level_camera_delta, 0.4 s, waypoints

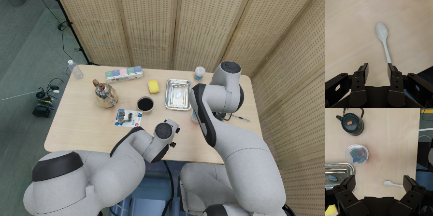R 250 790 402, 1 100 -1, -10 0 -99, 85. L 38 985 299, 5 98 17, 84 5 -54, 36. Camera 1092, 2 89 46, 100 -2 0

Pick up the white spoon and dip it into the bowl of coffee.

L527555492498470494500
